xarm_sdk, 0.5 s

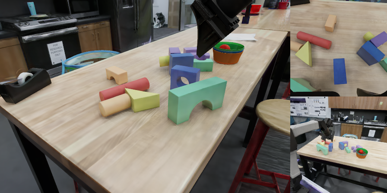R 415 -32 143, 66 17 -73, 26 -97 1, 73. Camera 145 414 288, 66 -57 -49, -66 -75 -2
arm.set_servo_cartesian([414.5, -31.7, 142.6, 179.5, -42.9, 15.2])
arm.set_gripper_position(834)

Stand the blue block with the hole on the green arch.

arm.set_servo_cartesian([426.6, -34.6, 113.8, 180.8, -40.9, 17.8])
arm.set_gripper_position(842)
